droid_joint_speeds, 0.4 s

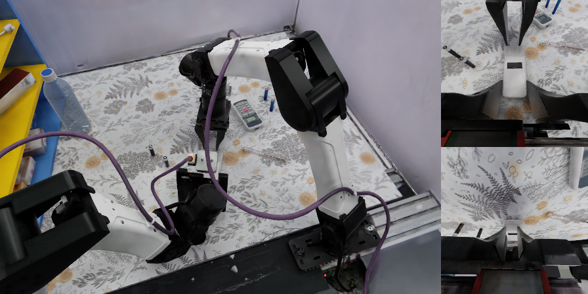R joints 24 121 92 -62 -4 51, 326 -118 37, -5 4 -100, -44 -90 -2, 27. L joints -74 113 44 38 -44 -23, 223 -73 21, 84 -39 -37, -42 -91 0, 55. Camera -137 3 702, 55 -17 -82, -31 -95 0

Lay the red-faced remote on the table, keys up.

[-0.02, -0.03, 0.42, -0.45, -0.01, -0.02, 0.00, -0.02, -0.14, -0.03, 0.00, -0.06, 0.08, 0.52]
